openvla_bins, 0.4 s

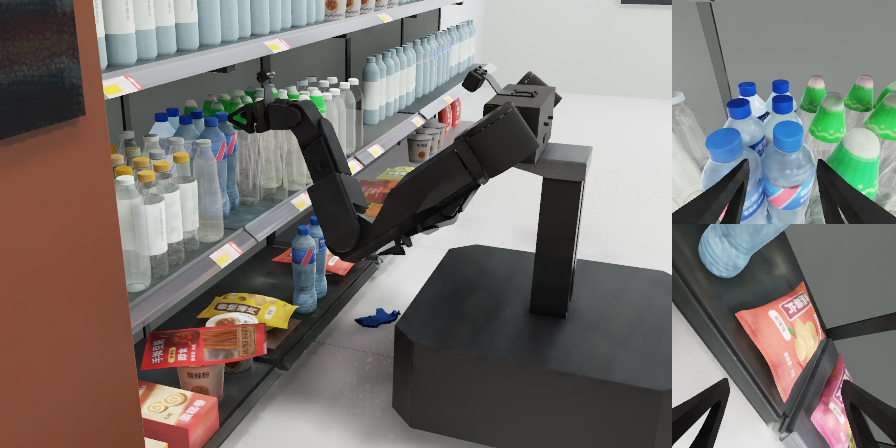R 121 45 2239, -85 36 39, -24 -92 30, 87. L -230 -254 1793, -89 -4 46, 45 -30 84, 52. Camera 950, 0 -94 -34

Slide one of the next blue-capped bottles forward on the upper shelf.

128 128 128 128 128 128 225 124 128 130 128 128 129 131
